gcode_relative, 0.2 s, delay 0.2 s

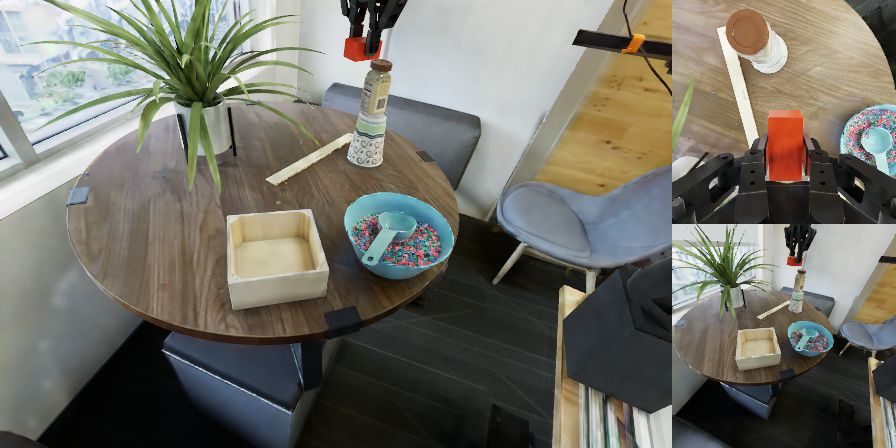R 619 -43 274, 0 0 -100, -92 39 0, 28. Camera 423 523 403, 24 -70 -67, -90 -42 11

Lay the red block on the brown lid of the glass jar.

G91 G1 X1.3 Y-12.6 Z-1.3 A0.0 B0.0 C0.2 S0.8
